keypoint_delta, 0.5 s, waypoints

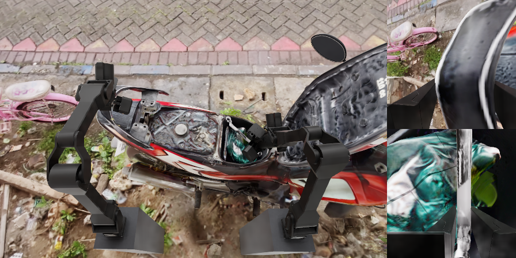R 244 934 455, -34 87 35, 69 -2 72, 12. L -360 714 532, -38 79 47, 89 45 -4, 47. Camera 881, -2 87 50, 100 2 0

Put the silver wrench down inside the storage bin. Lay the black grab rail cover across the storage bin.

R500499500490501490511500512 L500499500460481502538520498
